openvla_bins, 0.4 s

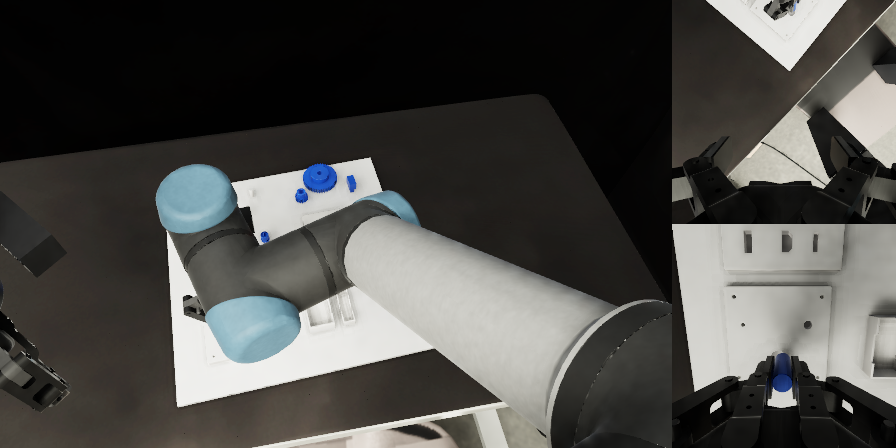R -136 136 753, 1 56 83, 98 -19 12, 15. L -273 120 464, 0 55 84, 79 51 -33, 85. Camera 756, -1 -57 -82

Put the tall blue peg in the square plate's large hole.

129 128 128 128 128 128 0 128 128 128 128 128 128 255
